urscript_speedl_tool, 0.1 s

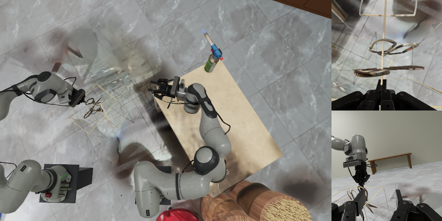R -95 1177 392, -96 0 27, 26 18 95, 53. L -559 1312 324, 23 96 -17, -58 0 -82, 2. Camera 1347, 0 98 20, 100 0 0

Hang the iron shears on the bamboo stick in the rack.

speedl(in_tool([0.000, 0.000, 0.000, 0.00, 0.00, 0.00]), a=5) # right
rq_move(101) # right
speedl(in_tool([-0.013, 0.003, 0.032, -0.05, -0.19, -0.03]), a=5) # left
rq_move(254) # left
